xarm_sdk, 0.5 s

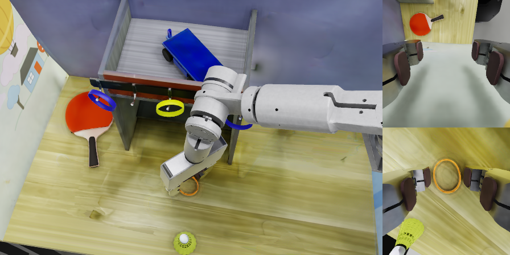R 436 19 23, 12 9 -99, 63 -77 0, 75. L 427 433 514, -1 -3 -100, -100 0 1, 102. Camera 61 -51 1092, 45 7 -89, 15 -99 0
right.set_servo_cartesian([436.2, 19.3, 23.4, 179.8, -8.8, 39.3])
right.set_gripper_position(634)
left.set_servo_cartesian([426.8, 433.0, 514.1, 179.7, -1.5, -90.1])
left.set_gripper_position(850)

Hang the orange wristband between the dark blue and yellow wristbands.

right.set_servo_cartesian([434.0, 19.4, 15.8, 179.8, -8.9, 39.4])
right.set_gripper_position(629)
left.set_servo_cartesian([426.9, 433.1, 514.3, 179.7, -1.5, -90.1])
